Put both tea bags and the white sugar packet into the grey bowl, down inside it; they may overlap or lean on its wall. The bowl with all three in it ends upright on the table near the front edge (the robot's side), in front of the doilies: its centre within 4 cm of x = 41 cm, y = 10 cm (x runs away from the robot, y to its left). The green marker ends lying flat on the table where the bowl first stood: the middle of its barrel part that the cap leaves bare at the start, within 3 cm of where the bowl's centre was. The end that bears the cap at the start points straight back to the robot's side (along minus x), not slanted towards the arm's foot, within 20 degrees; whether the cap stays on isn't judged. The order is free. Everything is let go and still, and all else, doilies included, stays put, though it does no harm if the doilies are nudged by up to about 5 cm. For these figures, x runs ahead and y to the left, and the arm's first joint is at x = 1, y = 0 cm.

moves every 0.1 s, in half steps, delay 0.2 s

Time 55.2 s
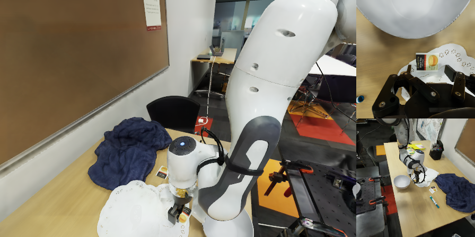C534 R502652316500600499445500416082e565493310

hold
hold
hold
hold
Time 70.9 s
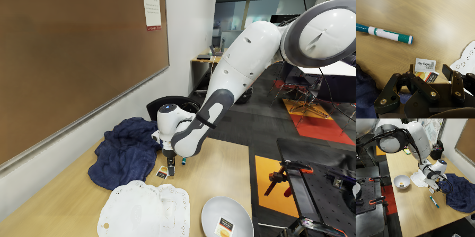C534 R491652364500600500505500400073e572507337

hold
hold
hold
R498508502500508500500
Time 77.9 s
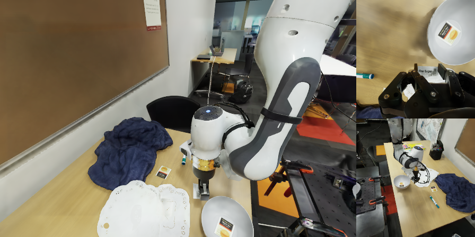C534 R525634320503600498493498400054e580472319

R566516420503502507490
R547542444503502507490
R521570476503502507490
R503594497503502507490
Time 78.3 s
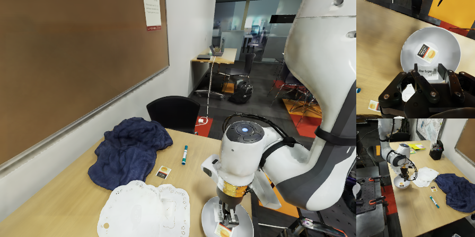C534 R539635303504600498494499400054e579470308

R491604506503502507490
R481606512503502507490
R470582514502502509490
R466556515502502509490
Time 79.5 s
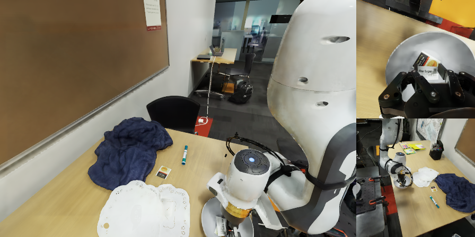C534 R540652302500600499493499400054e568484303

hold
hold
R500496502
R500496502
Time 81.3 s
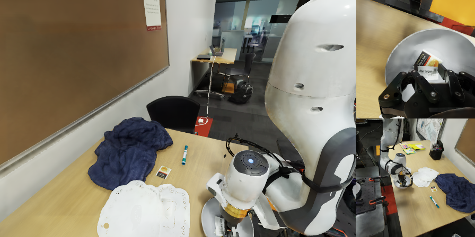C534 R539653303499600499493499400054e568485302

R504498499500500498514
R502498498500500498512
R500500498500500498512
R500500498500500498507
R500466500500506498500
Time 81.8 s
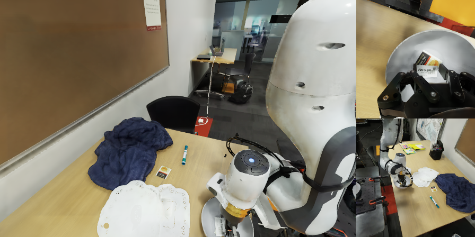C534 R540653303500600499493499400066e568484302

R497434503500510498500
R487388514500516498500
R479352522500520498500
R449370557500524498516
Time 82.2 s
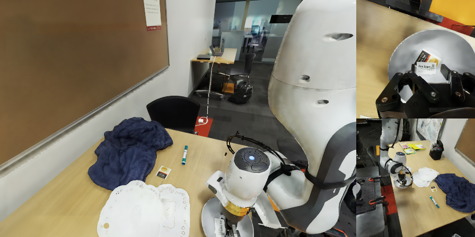C534 R538648303500600500491500400066e572479304

R426400587500526498516
R404448613500526498514
R390488624498524498500
R377516625498524498500
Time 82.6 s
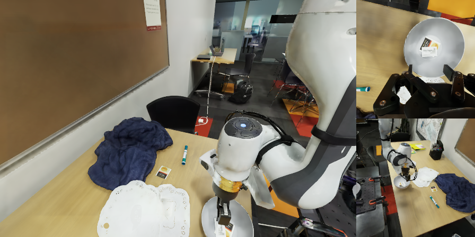C534 R530630314500600501479501402082e581468310

R368532621498522500500
R360542618498522500500
R357548615496522499500
R362554612497520497500
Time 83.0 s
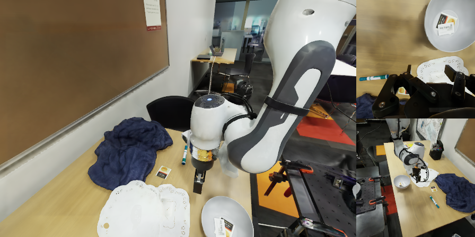C534 R515627334500600501468501405082e581471319

R364558612496520499500
R376572600498514500500
R386584592498508500500
R402606577
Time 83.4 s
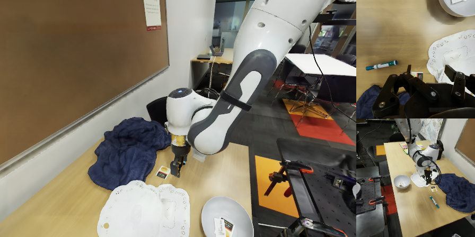C534 R498630350500600501459501409082e576482325

R409620571
R424626558
R435624547
R450596532
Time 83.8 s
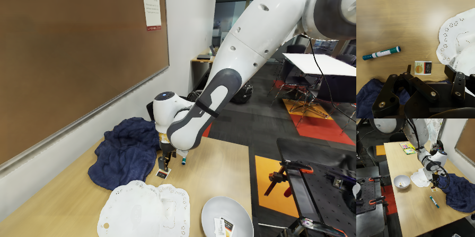C534 R488640361501600501458501409082e571497330

R463568519
R473542511
R480526506
R485520503
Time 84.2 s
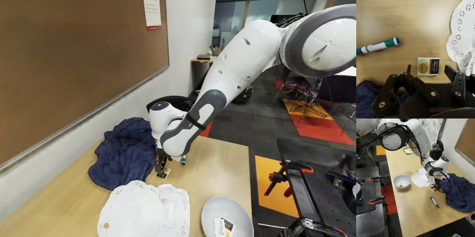C534 R483650364501600500458501409082e568510332

R489522502
R491522502
R491516502
R493508503
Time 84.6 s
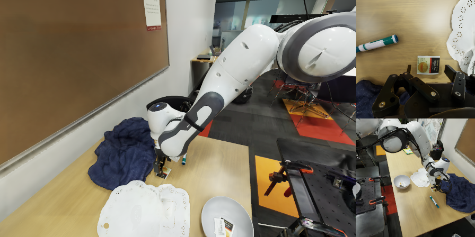C534 R482651364501600500457500410082e568512332

R495500503
R498496502
R500494500
R502496498
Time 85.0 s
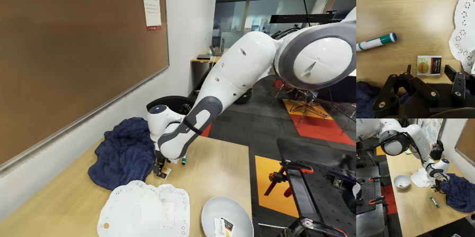C534 R481653365501600500457500410082e568515332

R503496497
R505496497
R504496499
R504496499
R504496499
R504496499
R504496499
R504496499
R504496499
R504498499
R504498499
R504498499
hold
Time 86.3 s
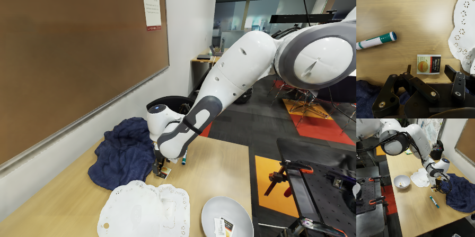C534 R481653365501600500457500410082e568515332

hold
hold
hold
hold
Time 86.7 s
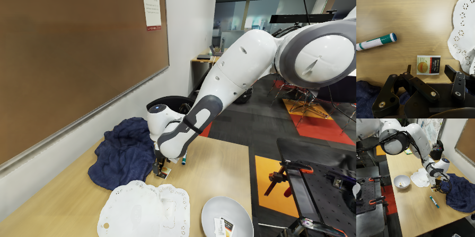C534 R482652364501600500458500409082e568514332

hold
R498508502
R498512500
R497516497
R495520497
R493524496
R493526496
R492530498
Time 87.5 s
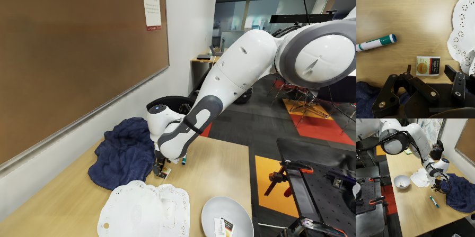C534 R482653364501600500458500409082e568514331

R489532502
R487528503
R484528507
R482528508
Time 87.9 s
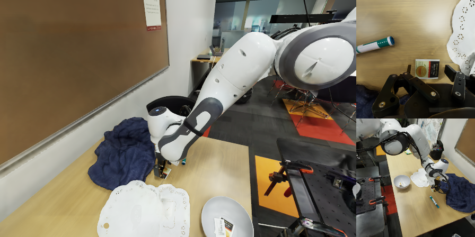C534 R483655362503600499458500409082e568515331

R479528510
R479530510
R479530510
R479530510
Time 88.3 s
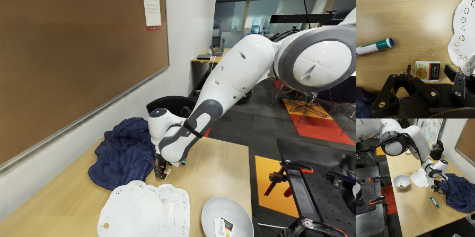C534 R484656362503600499458500409082e568516331

R478530510
R478530510503500505500
R478530510503500505500
R479530510503500505500
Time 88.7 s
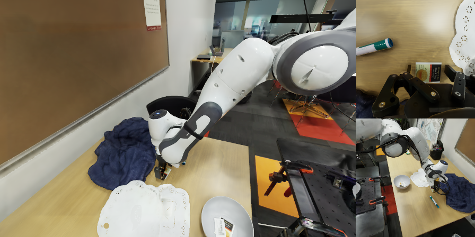C534 R484658362503600499458500409082e567518331

R479530510503500505500
R479530510503500505500
R479532510
R482538508
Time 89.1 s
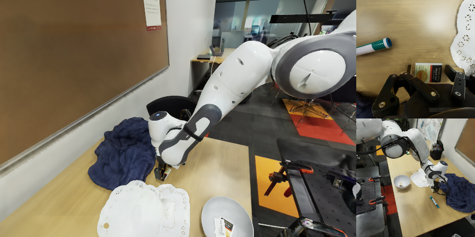C534 R483659362503600499458500409082e567519331

R484544509
R486550507
R500500500500500500500
R500500500
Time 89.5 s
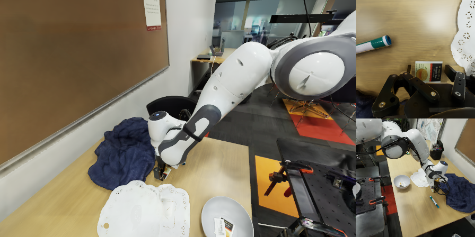C534 R482659363502600499458500409082e567520331

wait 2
R500500500500500500493
R500500500500500500493
R502500500500500500488
R504506499500500500495
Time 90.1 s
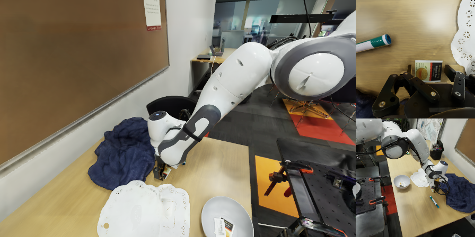C534 R481659363502600499458500409074e567520331

R504504499500500500460
R506508499500500500460
R506508499500500500460
R506506501500500500460
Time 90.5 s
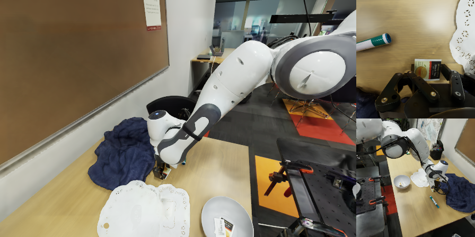C534 R481658363502600499458500409062e567519331

R506490501500500500460
R506472501500500500460
R506436499
R505400497
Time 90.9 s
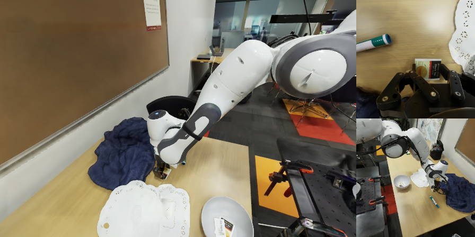C534 R482658362502600499458500409062e567517331

R511378488
R521370480
R523402478
R523438480
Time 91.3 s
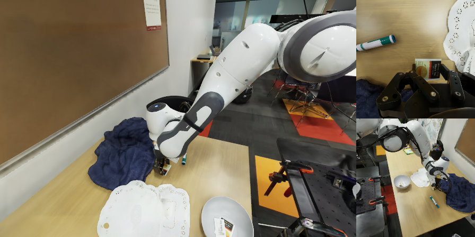C534 R482645362502600500459501409062e568508330

R515470485
R508488490
R499494494
R493492496
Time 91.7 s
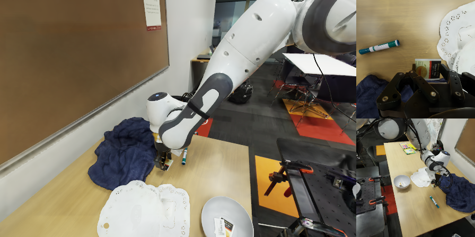C534 R486639360503600500459501409062e570499330

R490490500
R490490500
R492494498
R494498499
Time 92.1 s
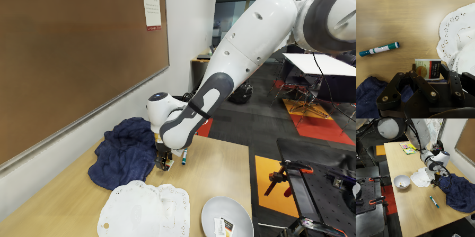C534 R485638360503600499458501409062e570498330

R497502497
R498504500
hold
hold
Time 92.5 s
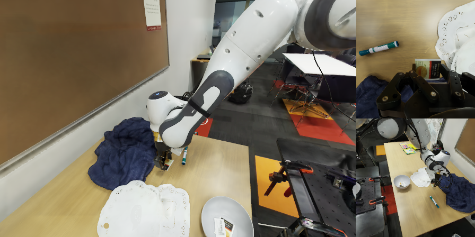C534 R485637360502600499458500409062e571498330

hold
hold
R521498478
R545494454
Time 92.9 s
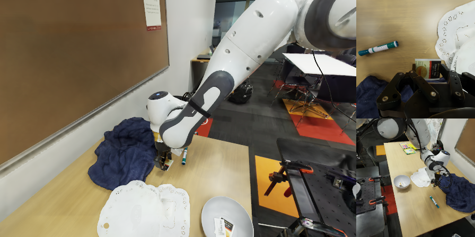C534 R485637360502600499458500409062e571497330

R579486419
R606476394
R626466378504498499490
R636460371
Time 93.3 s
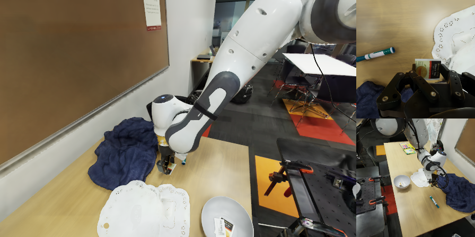C534 R491639351500600498457498410062e572492328

R644458373506498499490
R646458380506498499490
R645462386507498497490
R642464389507498497490
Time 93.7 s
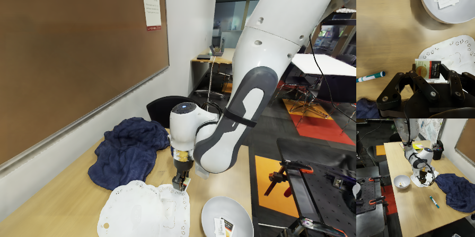C534 R508636330500600497457497410062e575480320

R633472393506498499490
R626478396506498499490
R603506418506498499490
R581532437506498499490
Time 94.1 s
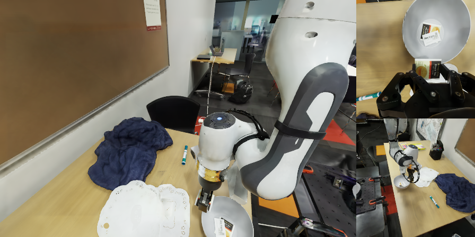C534 R528634312500600498457498410062e578471310

R546564467
R521590488
R503604503
R494610511
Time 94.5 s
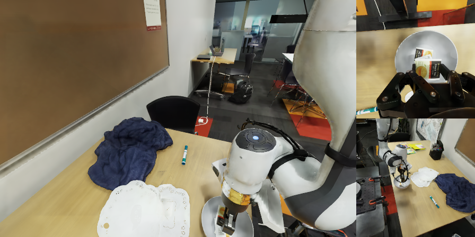C534 R540639301501600499457499410062e576472303

R483584515
R477558513
R473534513
R473518511
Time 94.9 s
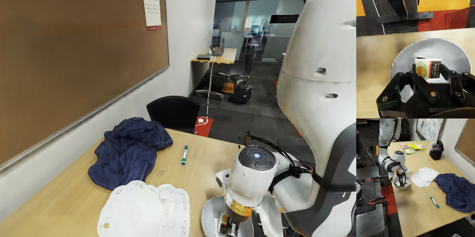C534 R543650301501600498457499410062e570481302

R477512511
R479510510
R486512509
R491510506
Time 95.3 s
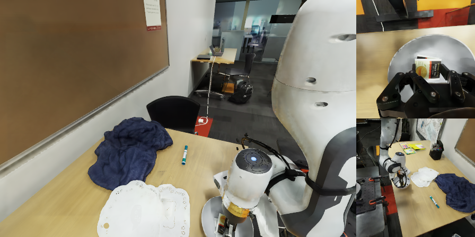C534 R540651302500600499457499410062e569483302

R497508503
R502504502
hold
R504498501
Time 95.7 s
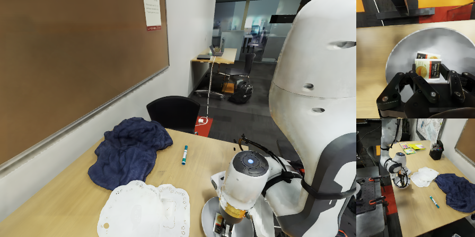C534 R539653303500600500458500409062e568485301

R502496498
R502496498
R502496498
R502496498
R502496498
R502496500
R500496500
R500496500
